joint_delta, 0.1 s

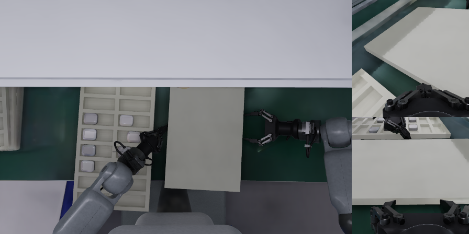R joints 106 -41 -153 77 14 21 -79, 308 -261 16, 5 82 -57, 100 -5 1, 87. L joints 85 -59 -1 -110 10 19 10, 314 28 11, 61 -53 -59, -75 -62 -21, 0. Camera 293 6 1058, 5 -1 -100, 0 -100 1

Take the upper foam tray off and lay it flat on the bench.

R496506499498514507493499 L511519485478480490515500
